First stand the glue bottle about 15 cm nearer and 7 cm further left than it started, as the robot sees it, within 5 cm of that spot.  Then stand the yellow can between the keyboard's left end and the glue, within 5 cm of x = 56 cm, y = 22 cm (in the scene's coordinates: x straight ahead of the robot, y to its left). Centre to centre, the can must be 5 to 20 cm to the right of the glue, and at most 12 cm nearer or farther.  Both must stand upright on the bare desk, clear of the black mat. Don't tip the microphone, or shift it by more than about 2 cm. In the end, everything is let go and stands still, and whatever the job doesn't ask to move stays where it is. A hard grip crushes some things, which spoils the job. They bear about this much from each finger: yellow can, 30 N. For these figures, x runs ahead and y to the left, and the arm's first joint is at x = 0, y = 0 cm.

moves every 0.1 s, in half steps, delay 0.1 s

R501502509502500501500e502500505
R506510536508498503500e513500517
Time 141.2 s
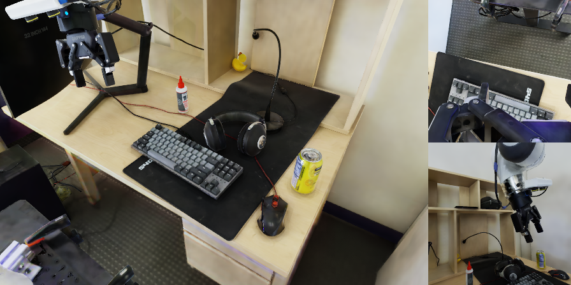C541 R435581388511594467411524539088e391481301

R513522577518496504500e525500537
R524536623527492508500e542502562
R532548665535492510500e558508587
R542558696542492513500e571514610
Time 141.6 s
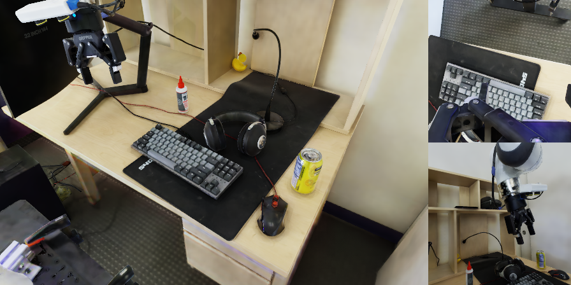C541 R437585401512597480409519538088e395482307

R554568717547492512500e577526628
R565574727548492509500e580538639
R573578728549494505500e578550645
R580578722549496500500e573562645
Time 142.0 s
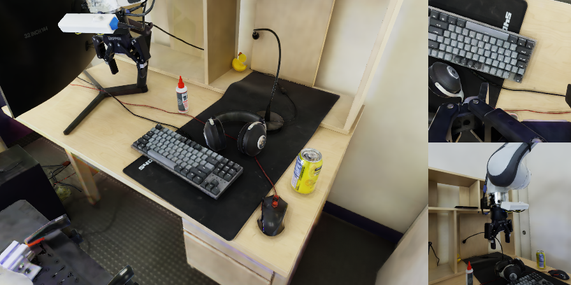C541 R444593428509600503408507538088e403484320

R583576706546496497500e564570640
R584572685543498492500e556576628
R580564661538498490500e546576614
R571554634532498488500e535572598
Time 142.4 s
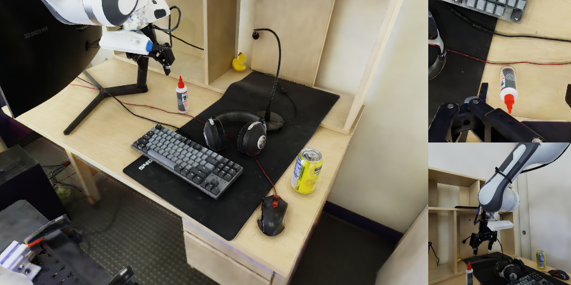C541 R456605456511596527407500538088e412493338

R558542606527498490500e525560577
R543526577518498492500e515546554
R527510548510498495500e507528532
R516498531506498496500
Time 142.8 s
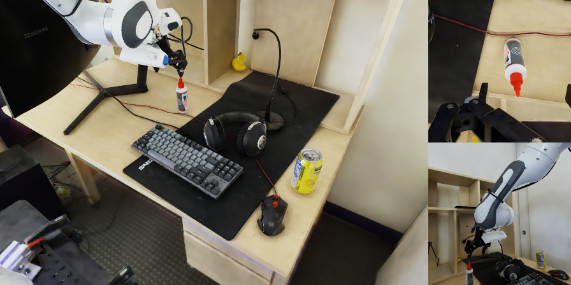C541 R463612470515591538407500538088e416500349

R510492520
R507490515
R507494511
R507496509
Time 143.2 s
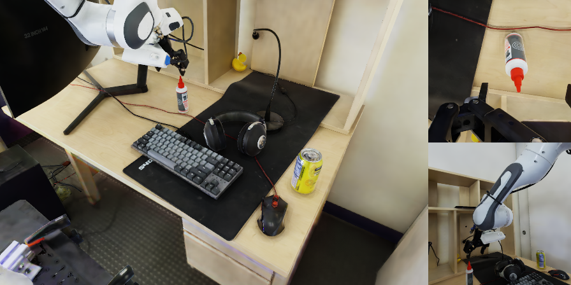C541 R464612472516590540407500537088e417502350

R507498509
R504500506
R502500505
hold
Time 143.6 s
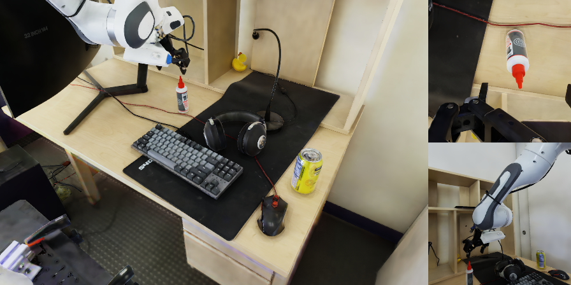C541 R465612473516590540407500537088e416502351

hold
hold
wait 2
R503528510
R507556522
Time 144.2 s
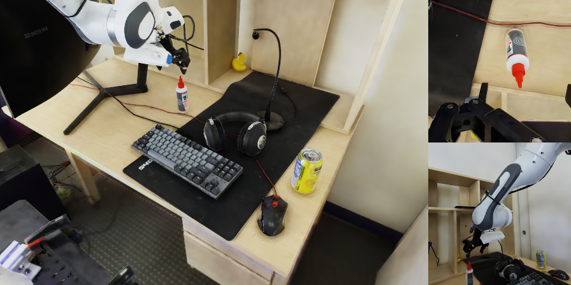C541 R465612473516590540407500537088e417503352

R510568527
R511584536
R513588541502502501500
R514574539
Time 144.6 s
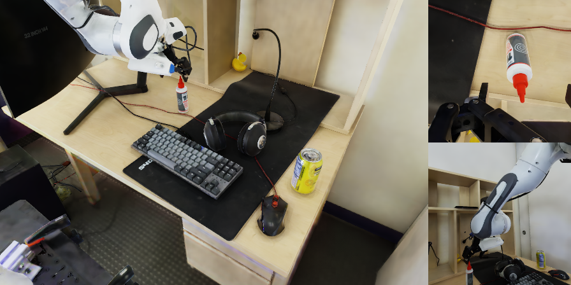C541 R466623476516590540407500537088e419509357

R515572541
R517570542
R515566541
R516562540
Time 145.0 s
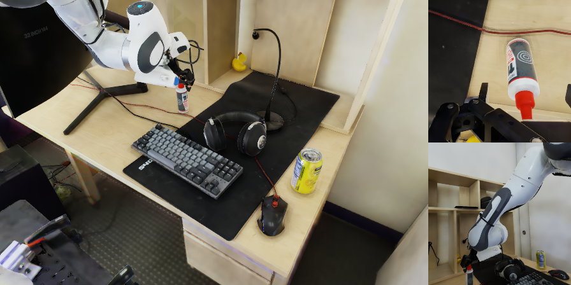C541 R467634481516590540407500537088e421518363

R513550534
R511540529
R509522522502500501477
R505508517502500501477
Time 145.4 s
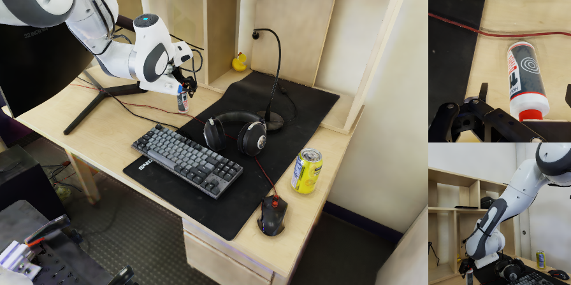C541 R469641484516590540407500537087e423524367

R505500510502500501480
R502496507502500501490
R501498504
hold
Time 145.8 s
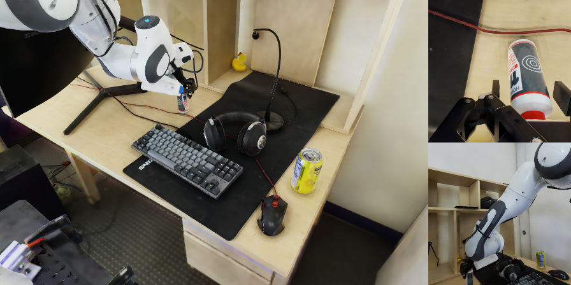C541 R469642485516590541407500537065e423526368

hold
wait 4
R500500500499502502469
R500498500499500502469
R498500499499500502472
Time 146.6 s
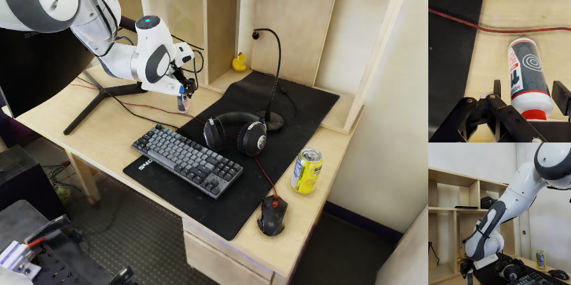C541 R469642486516590541407500537057e423526368

R498500499499500502482
R499500497498500499492
R499502497498500499493
R499502497498500499494
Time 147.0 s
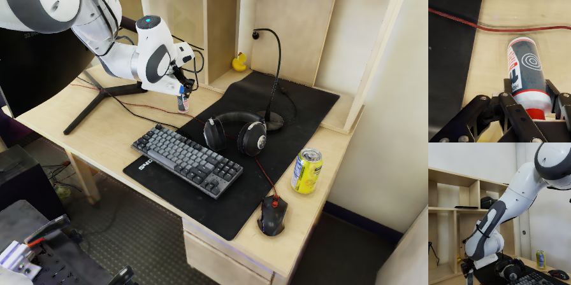C541 R469641486516590541407499537041e423525367

R499502497498500499494
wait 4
R495476496
R493450495
R479430488
R466414482
R472428477
R480450472
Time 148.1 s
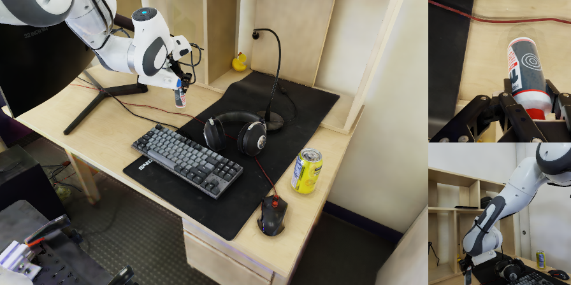C541 R466634487515590542406500535041e421522366

R491470471
R501482473
R504486476
R503484480
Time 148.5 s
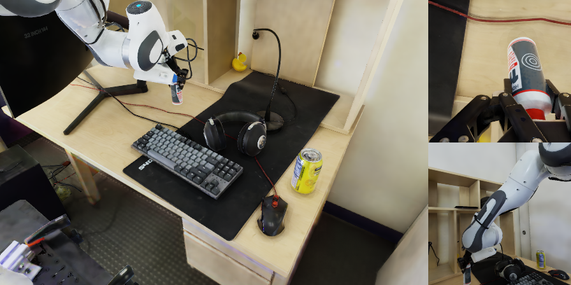C541 R464633486515590541406500535041e420519365

R499482485
R497484490
R498490495
R499496497
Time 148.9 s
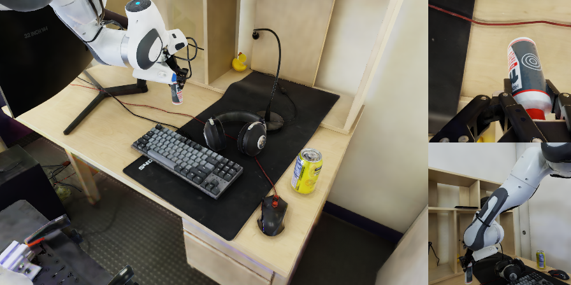C541 R465630484516590541407500537041e419517363

hold
R501504503
R502504505
R502502505
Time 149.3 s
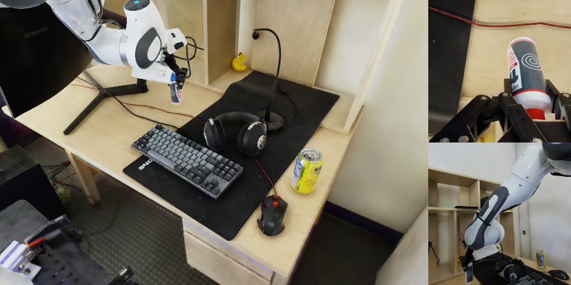C541 R464630483516590540407500537041e419516363

R502502505
R502502505
R502502505
R502502505
R502502505
R502502505
R502502505
R502502505
R502502505
R502502505
R502502505
R502500505
hold
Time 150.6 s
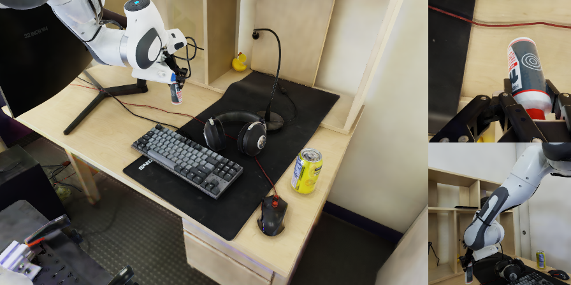C541 R464630483516590540407500537041e419517363

hold
hold
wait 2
R472500488500496500490
R444500478500492500490
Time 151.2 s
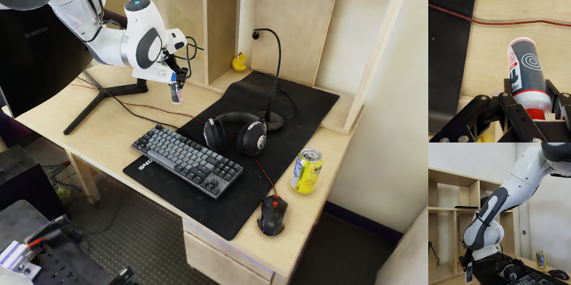C541 R465630484516590541407500537041e419517363

R424502469500488500490
R407498456499486502490
R398492446499486502490
R398484440499484502490
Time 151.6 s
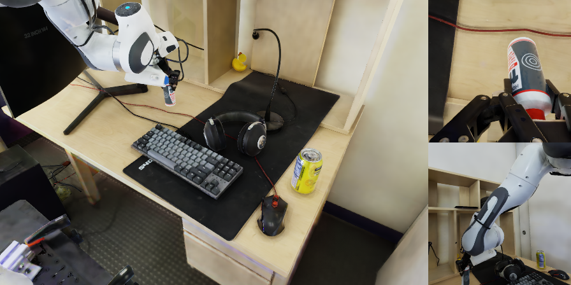C541 R456632483515589542405500532041e417516363

R398484436497484501490
R397486433497484501490
R408488437497486501490
R410500438497486501490
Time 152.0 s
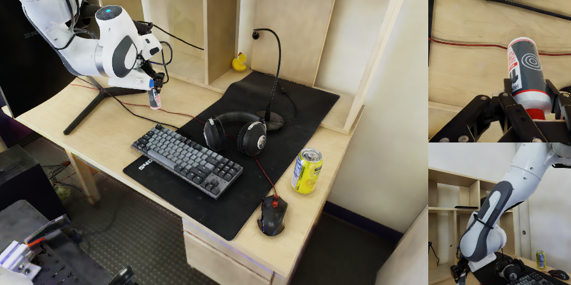C541 R440633478511589544403501524041e412511361

R412510438497488501490
R429526445499490502490
R447536453499494502490
R470536464
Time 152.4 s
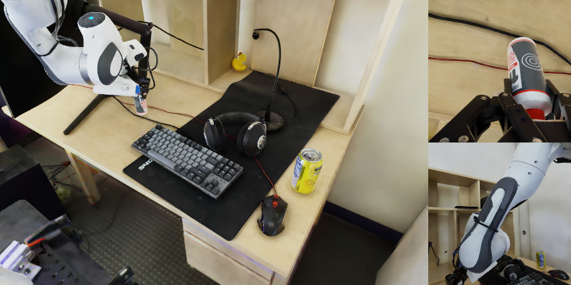C541 R429637473509589544402500519041e409509360

R486534474
R493524483
R496516488
R498508489497500501540
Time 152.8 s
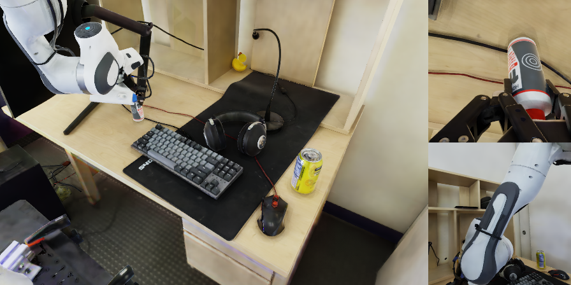C541 R428640471508589544402500518041e408510361

R497510486497500501540
R497510486497500501540
R496508488497500501537
R498506489497500501528
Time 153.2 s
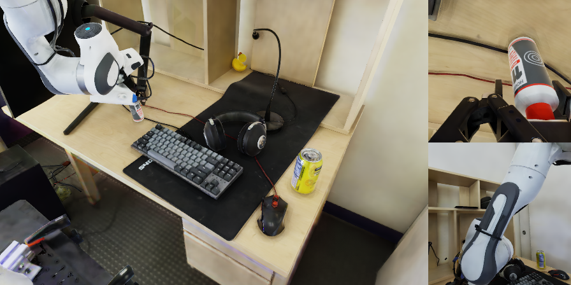C541 R428641471508589544402500518069e409510361

R498504489497500501519
R497504490499500502510
R498502493
R498498495
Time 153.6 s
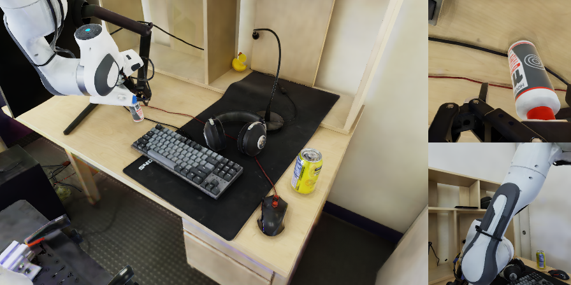C541 R428642470508590543402500518088e409510361

R499496497
R498496499
R498496499
R498496499
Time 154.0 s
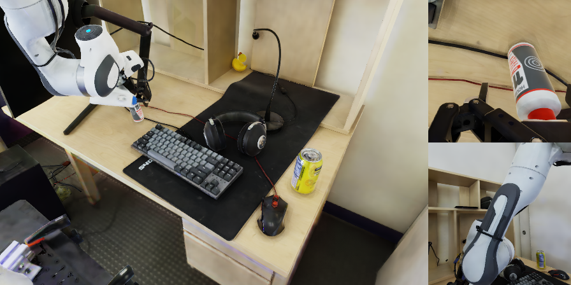C541 R428642469508590543402499519088e409510361

R498496499
R497466484
R496436471
R492398452
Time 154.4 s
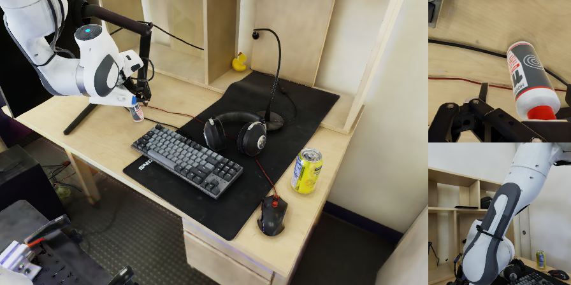C541 R427640469507589544402499519088e409507358

R489370436
R486358421
R485356412492500499500
R488398426492500499500
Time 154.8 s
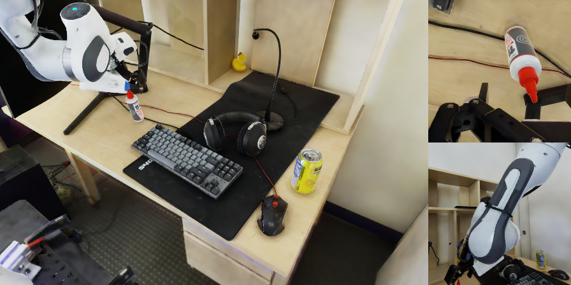C541 R426620463508588546402499519088e407498347

R492442444492500499500
R494482464494500500500
R497504478493500502500
R498510487493500502500
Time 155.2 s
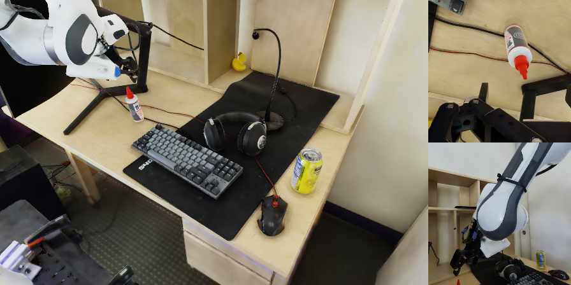C541 R425612457508589546402500519088e405491338

R500506494494500500500
hold
hold
R501496504
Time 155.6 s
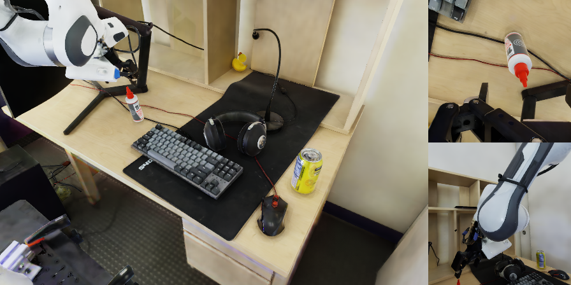C541 R425614456508590544402500519088e404491337

R501496504
R501496504
hold
hold
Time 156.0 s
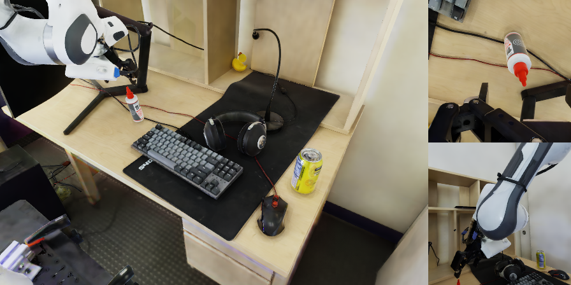C541 R425613457508590543402500518088e404491337

hold
hold
hold
hold
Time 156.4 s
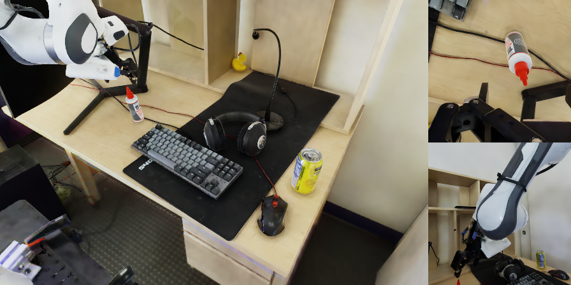C541 R425613457508590543402500518088e404491338

hold
R499530508508500496500
R498558516515500493500
R497570520520500492500
R494590528522500493500
R498598535522500493500
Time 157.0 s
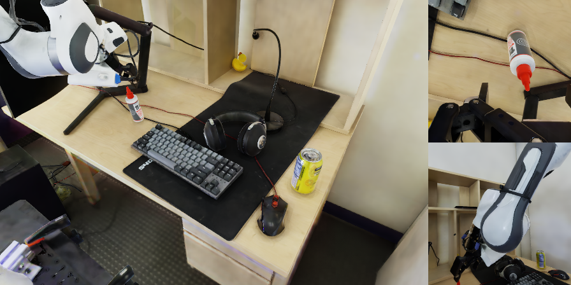C541 R425620458512587548402503519088e402494344

R500580534517500493500
R507576541513500494500
R512570549510500497500
R516562555510500497500
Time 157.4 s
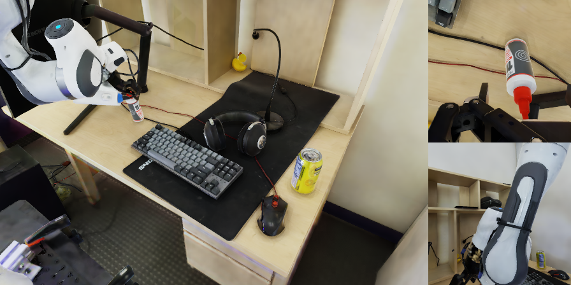C541 R424631461514584552402504518088e400501354

R519560554509502499500
R517552547509502499500
R515544541508502501500
R512530532508502501478
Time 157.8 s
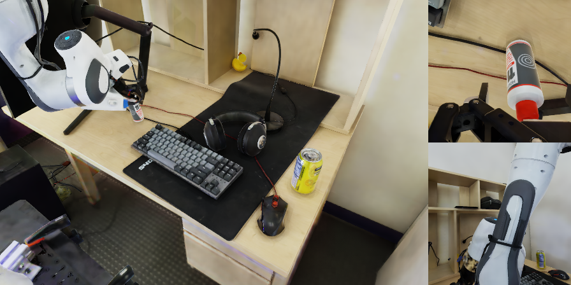C541 R426638466515584552402506518088e400507360

R508520524508502501478
R507512517508502503480
R504508512508502503491
R505508510508502503500
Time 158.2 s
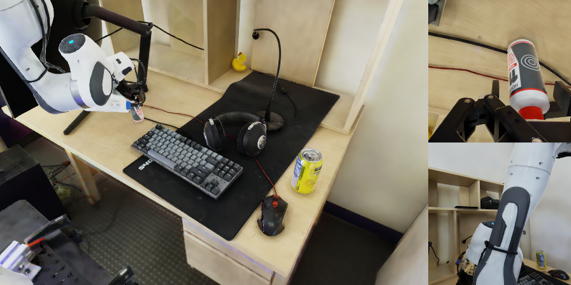C541 R426640468515584553402506519065e400510362

R503508510508500503500
R502510507
R502508507
R501504504
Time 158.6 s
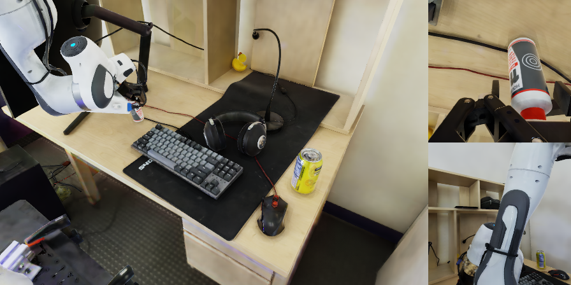C541 R427641468514582555402504519066e401511363

hold
hold
R500496500499498497469
R501498498499500497469
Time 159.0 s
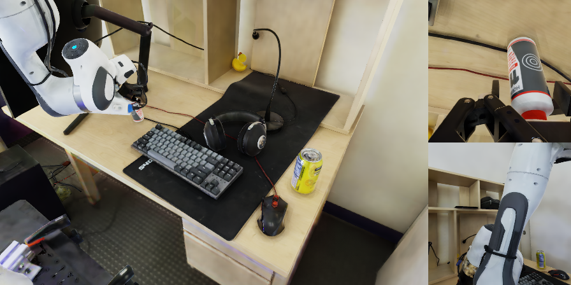C541 R427641469514582556402504519063e402512363

R501498496498500499472
R499500496498500499481
R499500496498500499491
R499500496498500499493
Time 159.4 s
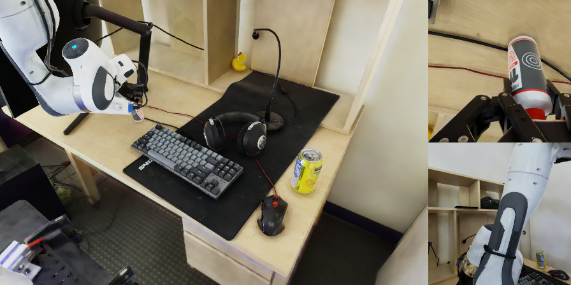C541 R427641469514582556402504519041e402512363

R499500496498500499494
R499500496498500499494
R499500496
R499500496
R499500496
R501500496
R500482494492500504490
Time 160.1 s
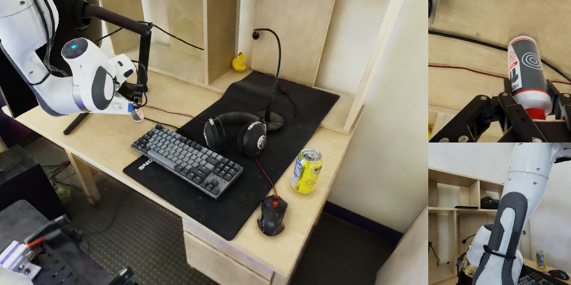C541 R427641469514582556402504519041e402511363

R499464491487500508490
R491454478479500512490
R485444471473496516490
R490450480481496510490
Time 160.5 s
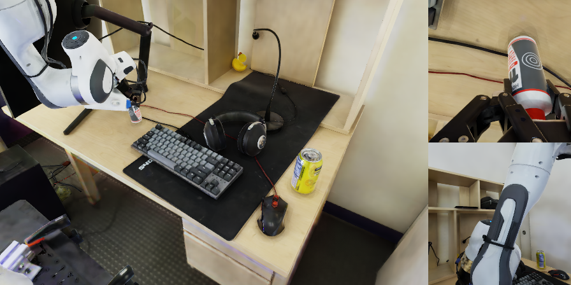C541 R425639466511588546402502520041e404508360

R498460489492496506490
R501474496
R497490497
R495496496
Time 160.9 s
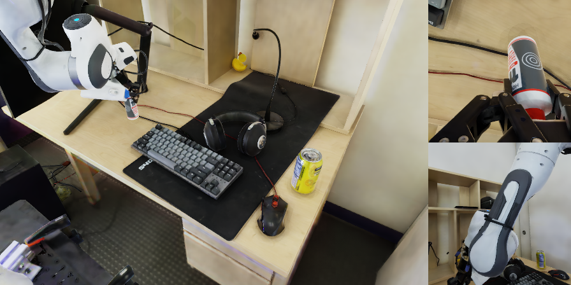C541 R425634465509590543402500519041e407504355

R498494499
R502492501
R502490501
R502492501
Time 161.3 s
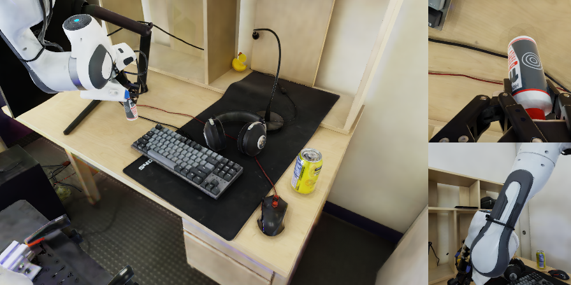C541 R425634465508590543402500518041e408503355

R497494501
R496498499
hold
hold
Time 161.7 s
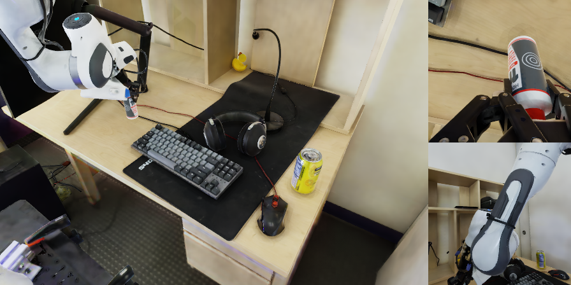C541 R425633465508590543401500517041e408503354

hold
hold
hold
hold
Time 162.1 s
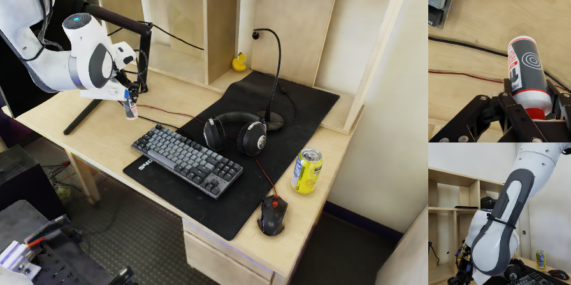C541 R425634465508590543402500518041e408503354

R501520504
R501540509
R502550511
R503556516500498500490
R505546521
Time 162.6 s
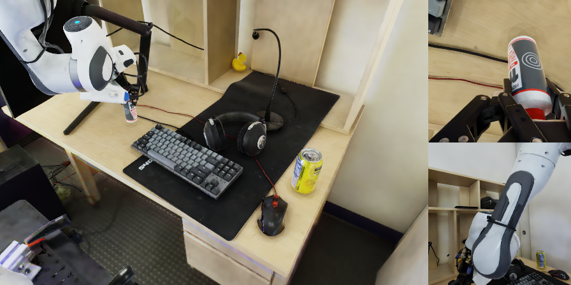C541 R424637463507591542402499518041e408504355

R506532525
R508522526505500498540
R508514526505500498540
R508512524505500498540
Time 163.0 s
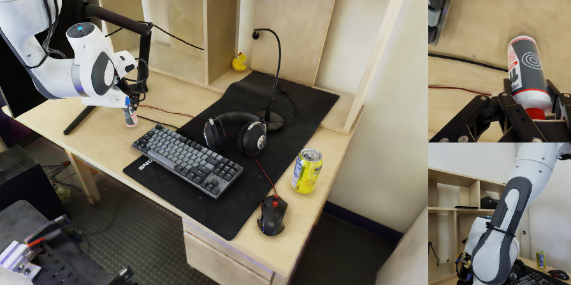C541 R424640463507591541402499518051e409506357

R507512522505500498537
R508514520505500498528
R505516515504500499519
R502514511503500499510
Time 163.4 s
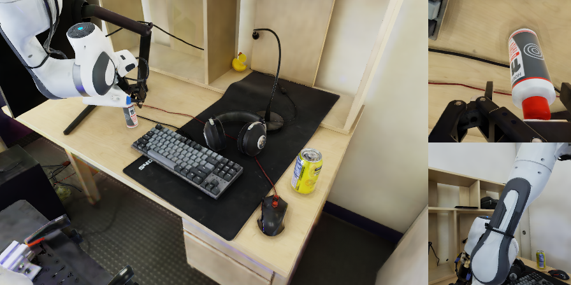C541 R425641465507590542402500518087e409507358

R502510507
R502502505
hold
R500496500
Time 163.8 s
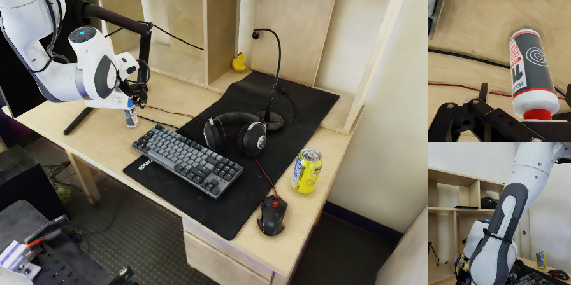C541 R425642466508590543402500518088e408509360

R501496498
R499498496
R499498496
R497476484
R496454475
R493426459
R489402441
